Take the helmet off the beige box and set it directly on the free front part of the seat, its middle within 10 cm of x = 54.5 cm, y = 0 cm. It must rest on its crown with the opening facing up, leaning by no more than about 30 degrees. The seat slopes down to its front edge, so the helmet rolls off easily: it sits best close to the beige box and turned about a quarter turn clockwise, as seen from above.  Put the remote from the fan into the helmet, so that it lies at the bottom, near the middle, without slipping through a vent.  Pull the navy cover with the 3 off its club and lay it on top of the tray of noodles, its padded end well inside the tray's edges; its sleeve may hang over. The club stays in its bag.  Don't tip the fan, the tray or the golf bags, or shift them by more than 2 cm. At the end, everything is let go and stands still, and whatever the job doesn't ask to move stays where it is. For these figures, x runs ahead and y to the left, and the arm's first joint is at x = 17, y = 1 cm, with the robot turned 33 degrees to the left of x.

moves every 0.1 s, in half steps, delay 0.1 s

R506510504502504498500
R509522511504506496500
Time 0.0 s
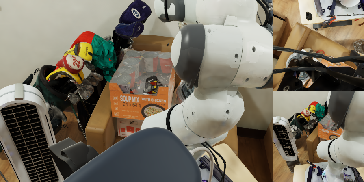C541 R551661463508598480403503474089e542574359

R524554526513514493500
R539582539519524487500
R560616551525534484500
R570640558530540480500
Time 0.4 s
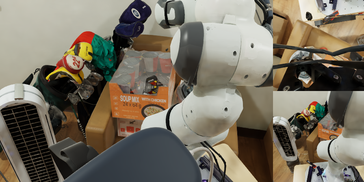C541 R555670468511599487402508483089e542573362

R577652566530542478500
R581658571530542478500
R584656577530542480500
R590654581528540480500
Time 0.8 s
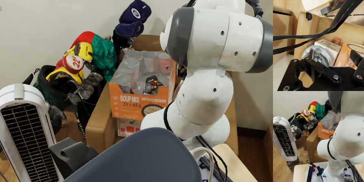C541 R564689476518598499402518503089e540571372

R595650588526538482493
R599648594523534484493
R606642605519530485489
R613636615517526487495
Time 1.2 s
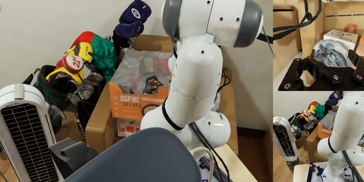C541 R578712488528596509406525525081e541573400

R615624619513522489490
R615614619511516489494
R604594609509510491491
R591576597507506493495
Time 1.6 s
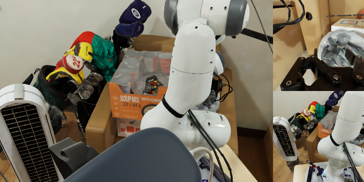C541 R592728502532594511410527535070e544583423

R570552576504504494495
R553532560504504496500
R531516543
R516506529
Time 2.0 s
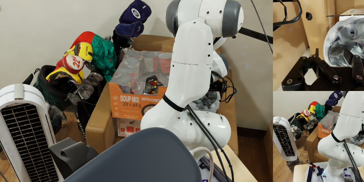C541 R600735509535593511411529536065e547590434

R506502521
R505500514
R503500514
R503500510
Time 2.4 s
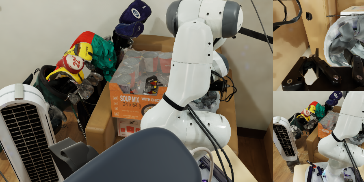C541 R601735511535593512412529537065e547592435

R504500506
R502502504
hold
hold
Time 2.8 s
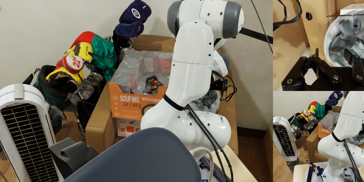C541 R601735512535593513412528538065e548592436

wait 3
R504510500
R508522503
R519550508500502500500
R529576512
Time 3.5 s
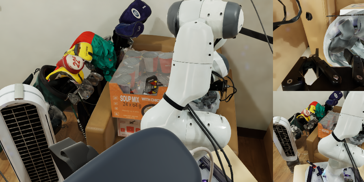C541 R601737512535593513412528538065e548594437

R533584515
R535584515
R529564514
R525544514
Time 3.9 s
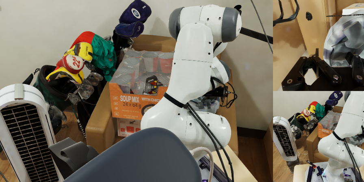C541 R605748513534593512411527538065e551601443

R517522511502504498460
R513506507502504498460
R510498505502504498460
R508494503502502498460
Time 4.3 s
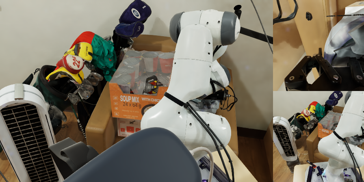C541 R606752515534593512412527538040e552605446

R506496500502502498461
R498498502500502498471
R498498502500502498472
R498498502500502498472
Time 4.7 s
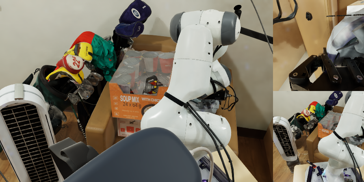C541 R608752515534593512412527539029e552605446

R498498502500502498472
R498498502
R498498502
R498498502
R498498502
R498498502
R498498502
R496486498
R496474494
R497450486
R496428478
R496424472
R495428465498500500474
R497442466496500500474
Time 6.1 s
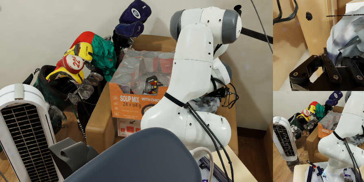C541 R607746515534593514412527540027e552602444

R496456470496500500475
R498468472
R498474476
R498474478
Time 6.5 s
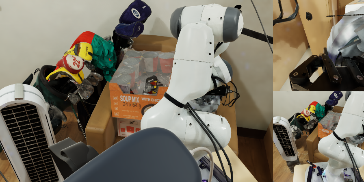C541 R607744514534593514412526540027e551599442

R500474480
R499474482
R499478488
R501488492
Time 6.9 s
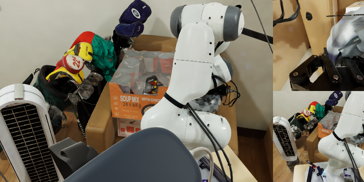C541 R607741512534593512412527540027e551597440

R500496496
hold
R502506502
R502506504
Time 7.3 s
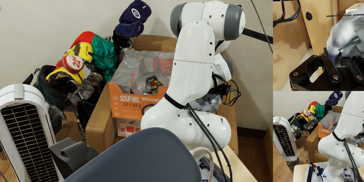C541 R607740511534593512412527540027e551596438

R504506504
R504506504
R504506504
R504506506
R502506506
R502504506
R502504506
R503502508
R501502508
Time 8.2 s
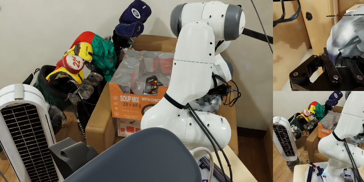C541 R607741510534593512412527539027e551596439

R502500506
R500500504
hold
hold
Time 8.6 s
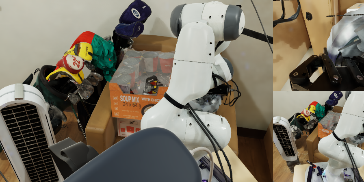C541 R607741511535593512412528539027e551596439

hold
R495498488502504500490
R492496475502510500490
R481490436504524502490
R466486403504538504490
R443480365506556504490
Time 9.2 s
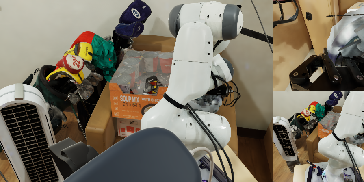C541 R608741508536593511415528545027e549596439

R420472341507568507490
R399470335509578507490
R385472336511582507490
R376478342509586507490
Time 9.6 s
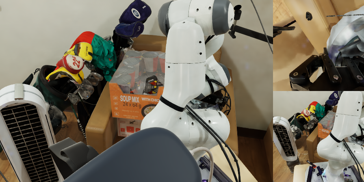C541 R598740488538592502438524574027e539590434

R372482347508590505490
R367490353508594505490
R363496359508596505490
R359508360507600507490
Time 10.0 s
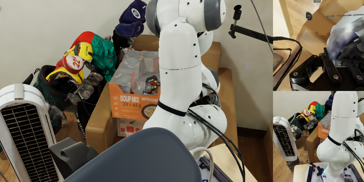C541 R581740469537593490476520595027e530584427

R355518360506602506490
R356540370506598506490
R357558382504594506490
R376588414502576504490
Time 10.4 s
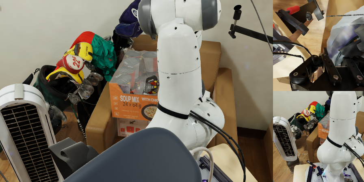C541 R561745453527594479524515596027e525583425

R402614442502560502490
R440642469498540500490
R467664481496528500490
R488678495494518500490
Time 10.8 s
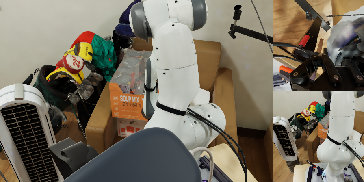C541 R548758448520595476544513589027e521590433

R496686500496514500490
R502674500496510500490
R502658498496506502490
R498626496496506502490
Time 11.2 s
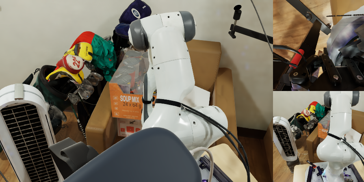C541 R548784449520594474548514587027e520614452

R496596498498506502490
R494568498498506502490
R492548495500506502490
R490528495500506504490
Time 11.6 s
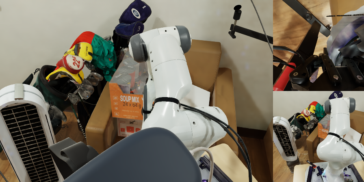C541 R549795449521594473548514587027e519627458

R490516495500506504490
R490508495500506504490
R490502495500506504490
R490502495500506504490
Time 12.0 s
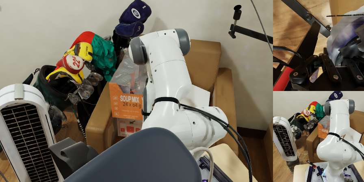C541 R549798449521594473548514587027e519630459

R490502495500506504490
R492502495
R492502495
R492502495
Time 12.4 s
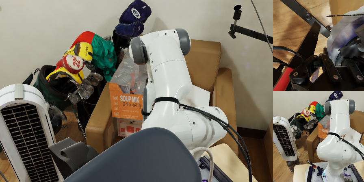C541 R549798449521594473549514586027e520630459

R492502495
R492502495500502504528
R492502495500502504528
R492502495500502504528
R493502489498502504518
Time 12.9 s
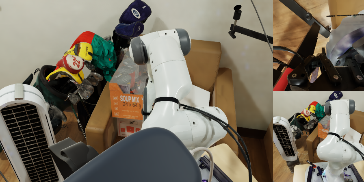C541 R549798450520594474549513586041e520630459

R495500488496502504508
R497500488
R499498490
R501498492
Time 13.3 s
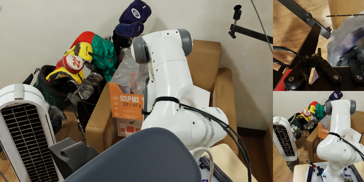C541 R548798450518595473550514585054e521630459

R501498492
R500498494
R500498496
hold
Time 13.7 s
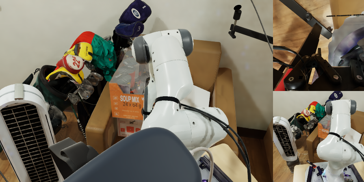C541 R548798449518594472550516585054e522630459

R498484500
R498470500
R494432502502498500500
R490394503
R481352507502486502500
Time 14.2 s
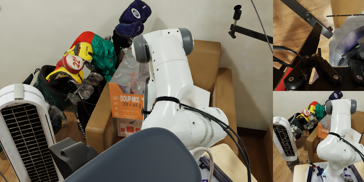C541 R547795449518594472550516585054e522624457

R475322510502478506500
R461300513505462512500
R447290512507450519500
R433288509506440521500
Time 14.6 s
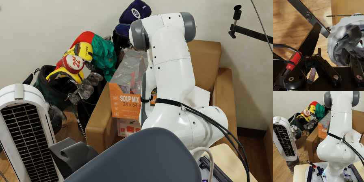C541 R544776452517595475538517591054e520607448

R423290504508436523500
R410296501508434525500
R400304496510432525500
R390312493510430525500
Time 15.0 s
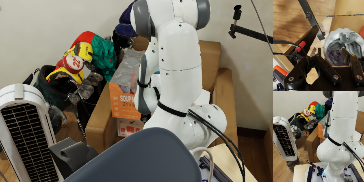C541 R531747456513598483502517599054e525582420

R386320493510430525500
R376330492512428525500
R368338492512428525500
R360350489512430525500
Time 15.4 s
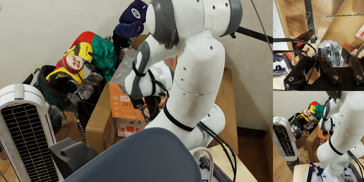C541 R516726457507599489469513594054e533571394

R355358486510430525500
R351368486510430523500
R348372490508430523500
R342378493508432521500
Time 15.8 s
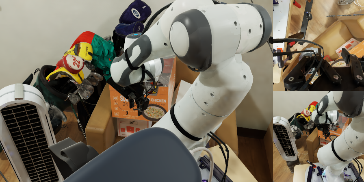C541 R493703455497600495433501574054e543571375

R340384495509432519500
R338390497509432519500
R336392497507432517500
R336394499507432517500
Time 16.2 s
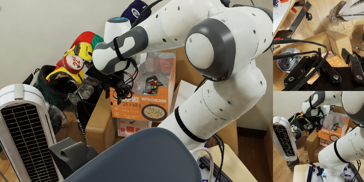C541 R469687453487599498411490545054e547572373

R333396501507434517500
R329406504507436515500
R325414506505436512500
R319426508505440510500
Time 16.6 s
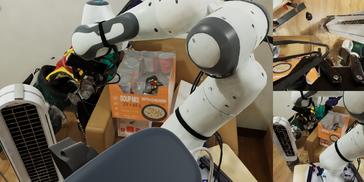C541 R449672451479598497403480516054e546571377

R311436509505444510500
R305450511505450508500
R299462510504454506500
R305480511504462504500
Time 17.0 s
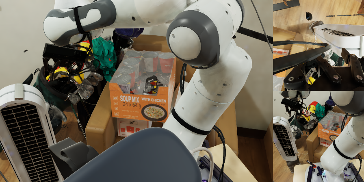C541 R421660449473596493405472484054e532571385

R308494513502470502500
R334510515502480500500
R354518514500488498500
R390518515
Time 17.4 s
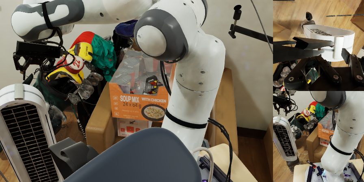C541 R400659448472595490409470471054e518572391

R419514514
R447508514
R467502511
R477500508
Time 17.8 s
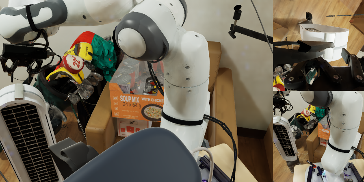C541 R390661449472596489410470469054e509575395

R483498507
R485500507
R485502507
R486504505
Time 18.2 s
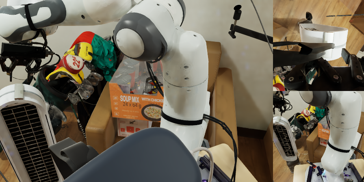C541 R389660449472596489410470469054e508576396

R490504505
R494504504
hold
hold
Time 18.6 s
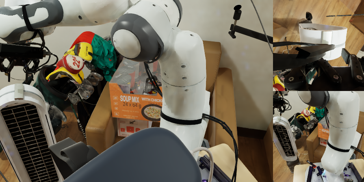C541 R387661450473596489409471470054e506576396

R504498502
R504498500
R504498500
R504498498
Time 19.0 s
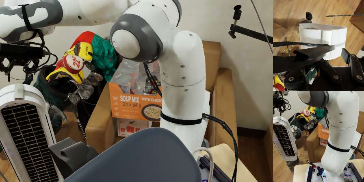C541 R387661450473596490409471470054e506576397

R504498498
R504498500
R504498500
R504498500
R504498500
R504498498
R504498498
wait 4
